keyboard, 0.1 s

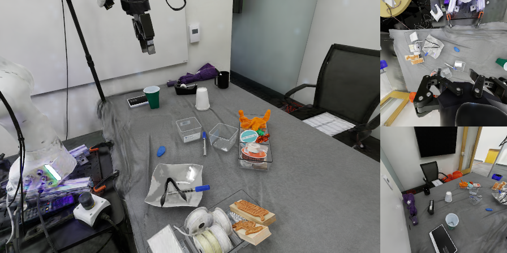R -144 164 663, 10 99 -12, -41 15 90, 84. Camera 608, -4 57 82, 100 7 0

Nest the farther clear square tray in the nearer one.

> d7 f8 w3
